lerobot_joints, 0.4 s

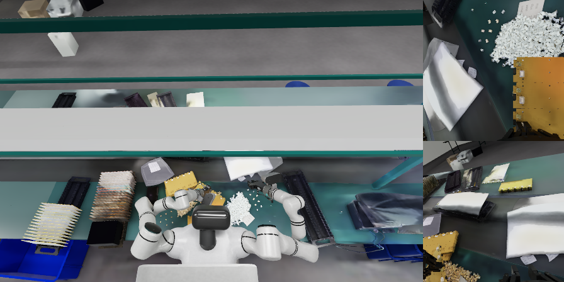R joints -2 90 -69 -123 -104 -82 177, 344 -235 205, 58 45 -67, 38 -88 -26, 22. L joints -39 -106 123 122 150 89 -131, 319 10 125, 41 -37 -83, -70 46 -55, 6. Camera -126 -41 1346, 55 3 -83, 2 -100 -3
{"right_j1.pos": -2.4, "right_j2.pos": 90.0, "right_j3.pos": -68.5, "right_j4.pos": -122.9, "right_j5.pos": -104.3, "right_j6.pos": -81.9, "right_j7.pos": 177.3, "right_grip.pos": 35, "left_j1.pos": -39.2, "left_j2.pos": -106.3, "left_j3.pos": 122.7, "left_j4.pos": 121.8, "left_j5.pos": 149.8, "left_j6.pos": 89.2, "left_j7.pos": -131.3, "left_grip.pos": 9}

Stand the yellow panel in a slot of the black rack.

{"right_j1.pos": 12.5, "right_j2.pos": 82.5, "right_j3.pos": -76.0, "right_j4.pos": -122.1, "right_j5.pos": -94.5, "right_j6.pos": -95.6, "right_j7.pos": 198.6, "right_grip.pos": 35, "left_j1.pos": -34.6, "left_j2.pos": -98.2, "left_j3.pos": 128.3, "left_j4.pos": 124.7, "left_j5.pos": 145.9, "left_j6.pos": 67.1, "left_j7.pos": -110.2, "left_grip.pos": 0}
